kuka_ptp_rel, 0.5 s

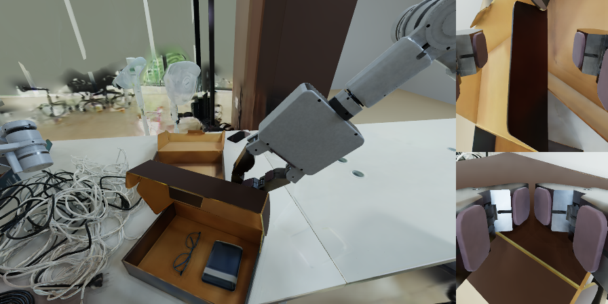R joints 19 59 20 -92 111 82 77, 432 -52 262, 19 55 -81, -13 -81 -58, 20. L joints -14 41 28 -82 -50 109 -58, 532 926 148, -4 88 -47, 46 -40 -79, 102. Torso joints 97. Base. Camera 53 -5 609, 84 -4 -54, -2 -100 3

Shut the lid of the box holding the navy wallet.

R: PTP_REL {A1 9.60, A2 23.10, A3 -10.35, A4 4.34, A5 0.40, A6 3.27, A7 24.18}
L: PTP_REL {A1 0.00, A2 0.00, A3 0.00, A4 0.00, A5 0.02, A6 0.00, A7 -0.06}
L: GRIP(101.4)
SET_base({forward 0.0, left 0.0, turn_left 0.06})
